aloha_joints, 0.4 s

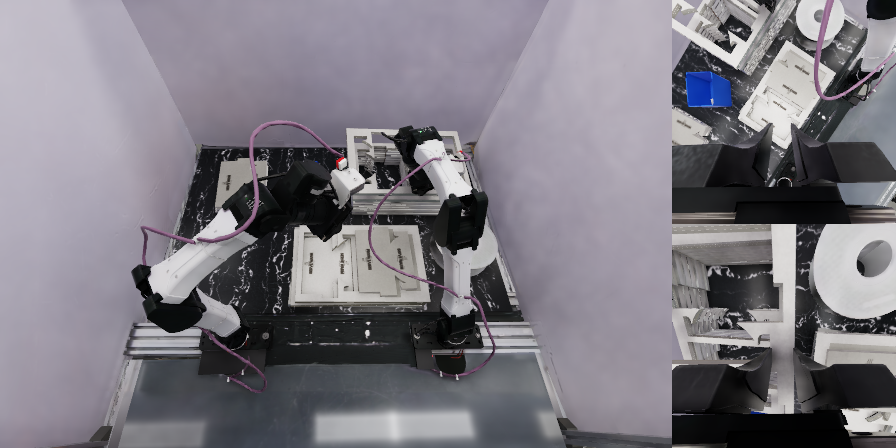R joints 14 126 124 -90 34 105, 435 -263 156, 12 -56 -82, -99 -4 -12, 34. L joints -57 82 104 -64 0 0, 190 25 338, 42 -62 -67, -83 -56 0, 30. Camera -191 35 956, 52 -2 -85, 0 -100 2
[-0.988, 1.427, 1.806, -1.116, -0.005, 0.006, 0.34, 0.251, 2.200, 2.168, -1.574, 0.592, 1.831, 0.38]

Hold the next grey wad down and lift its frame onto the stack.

[-0.988, 1.427, 1.806, -1.120, -0.005, 0.006, 0.34, 0.233, 2.274, 2.186, -1.548, 0.651, 1.866, 0.00]
